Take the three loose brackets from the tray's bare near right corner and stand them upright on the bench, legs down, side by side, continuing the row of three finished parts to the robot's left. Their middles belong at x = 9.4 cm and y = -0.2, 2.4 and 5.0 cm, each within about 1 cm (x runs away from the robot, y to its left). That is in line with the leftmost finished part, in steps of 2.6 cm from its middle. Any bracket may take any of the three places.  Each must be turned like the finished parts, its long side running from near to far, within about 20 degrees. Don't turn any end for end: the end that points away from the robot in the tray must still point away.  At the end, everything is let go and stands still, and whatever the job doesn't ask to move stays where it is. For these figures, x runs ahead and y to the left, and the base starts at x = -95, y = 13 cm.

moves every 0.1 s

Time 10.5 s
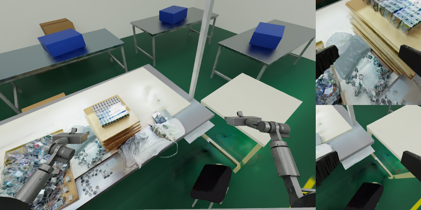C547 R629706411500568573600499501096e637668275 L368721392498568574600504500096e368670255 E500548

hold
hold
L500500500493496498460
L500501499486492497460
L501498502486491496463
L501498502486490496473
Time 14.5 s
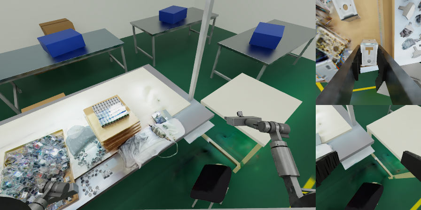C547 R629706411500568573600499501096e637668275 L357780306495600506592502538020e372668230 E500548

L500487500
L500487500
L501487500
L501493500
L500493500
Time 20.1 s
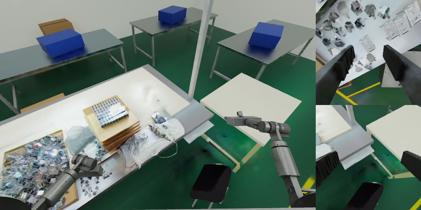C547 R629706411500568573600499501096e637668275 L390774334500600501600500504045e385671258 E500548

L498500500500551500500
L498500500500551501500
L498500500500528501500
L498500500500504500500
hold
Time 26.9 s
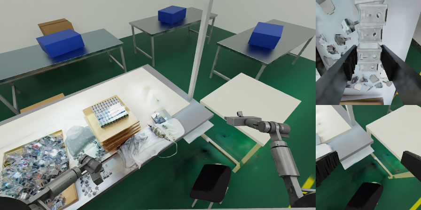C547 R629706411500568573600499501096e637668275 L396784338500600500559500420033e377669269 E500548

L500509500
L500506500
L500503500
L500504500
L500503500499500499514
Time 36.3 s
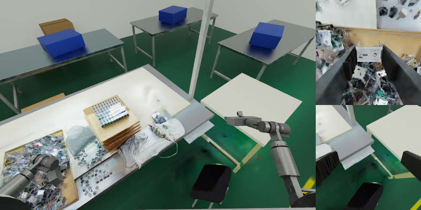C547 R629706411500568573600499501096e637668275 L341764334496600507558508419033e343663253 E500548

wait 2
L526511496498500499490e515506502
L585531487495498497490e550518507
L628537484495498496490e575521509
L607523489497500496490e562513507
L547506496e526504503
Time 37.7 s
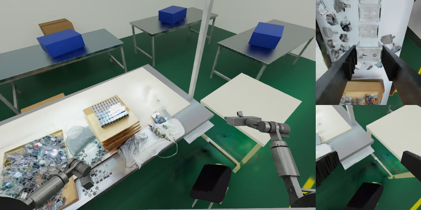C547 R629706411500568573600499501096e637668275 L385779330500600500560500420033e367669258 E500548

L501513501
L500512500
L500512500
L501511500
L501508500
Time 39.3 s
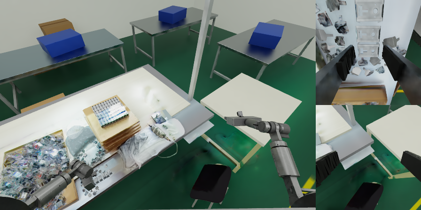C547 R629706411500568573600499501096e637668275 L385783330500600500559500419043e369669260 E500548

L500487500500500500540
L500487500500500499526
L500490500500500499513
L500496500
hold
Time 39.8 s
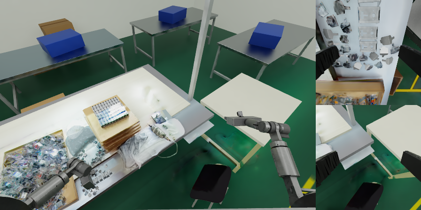C547 R629706411500568573600499501096e637668275 L385777330500600500559500419095e367669258 E500548

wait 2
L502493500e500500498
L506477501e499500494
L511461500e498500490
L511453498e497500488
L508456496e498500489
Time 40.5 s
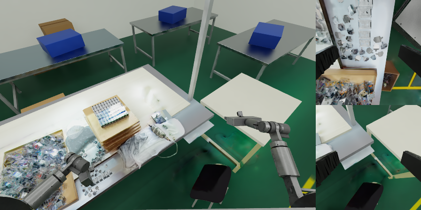C547 R629706411500568573600499501096e637668275 L389760329500600500559500419095e366669254 E500548

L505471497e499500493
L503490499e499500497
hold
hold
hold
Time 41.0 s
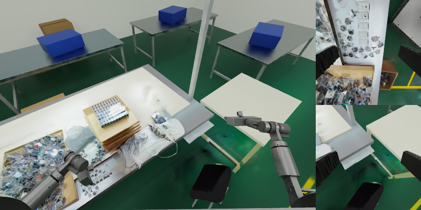C547 R629706411500568573600499501096e637668275 L390755329500600500559500419095e366669252 E500548

hold
hold
hold
hold
hold
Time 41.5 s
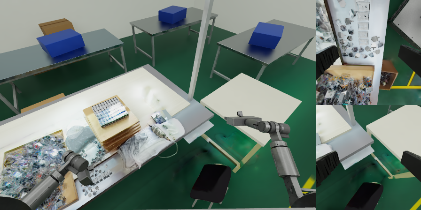C547 R629706411500568573600499501096e637668275 L390755329500600500559500419095e366669252 E500548

hold
hold
hold
hold
hold
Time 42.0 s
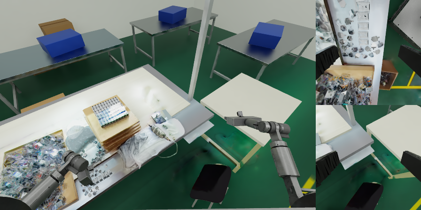C547 R629706411500568573600499501096e637668275 L390755329500600500559500419095e366669252 E500548

done
